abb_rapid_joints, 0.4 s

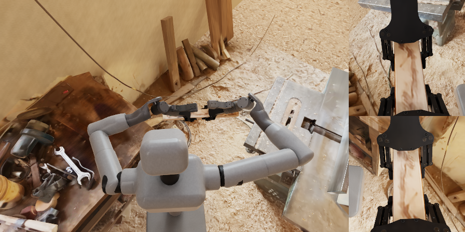R joints -64 101 55 -104 47 -3 53, 403 -201 172, 20 74 -64, 96 -1 29, 49. L joints -78 26 79 -103 -49 43 -23, 404 -145 172, 19 -75 -64, -95 1 -30, 50. Camera -184 -20 1183, 50 -1 -87, -5 -100 -2
T_ROB_R: MoveAbsJ [-64.0,101.0,55.2,-103.9,47.1,-2.9,53.4], vmax, fine, tool0;
T_ROB_R: g_MoveTo 49.3;
T_ROB_L: MoveAbsJ [-77.6,26.5,78.6,-103.3,-49.0,43.2,-23.4], vmax, fine, tool0;
T_ROB_L: g_MoveTo 49.6;

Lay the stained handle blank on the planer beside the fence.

T_ROB_R: MoveAbsJ [-64.0,101.0,55.2,-103.9,47.2,-2.9,53.4], vmax, fine, tool0;
T_ROB_R: g_MoveTo 7.7;
T_ROB_L: MoveAbsJ [-77.6,26.5,78.7,-103.3,-49.0,43.2,-23.4], vmax, fine, tool0;
T_ROB_L: g_MoveTo 72.4;
